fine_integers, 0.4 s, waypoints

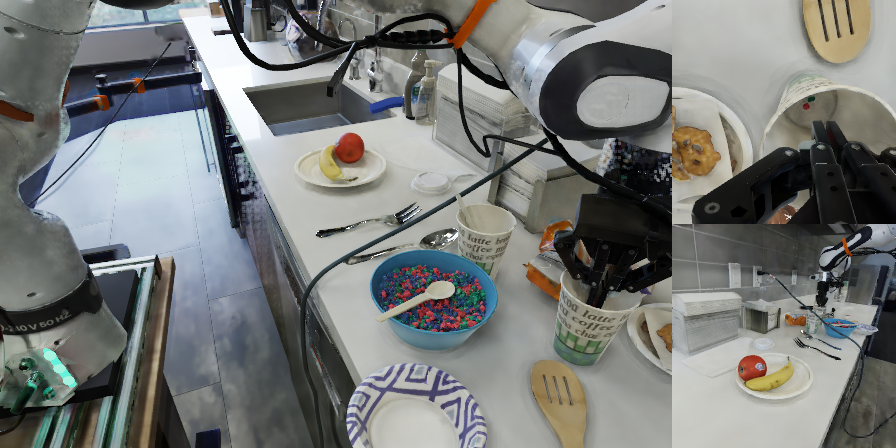R 691 -204 93, 0 0 -100, -78 62 0, 6. Camera 299 -531 485, 16 82 -55, 97 -22 -4
69112,-20355,9321,13631,-28284,27,571

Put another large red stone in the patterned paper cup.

68910,-20305,10725,13604,-28233,-51,2982
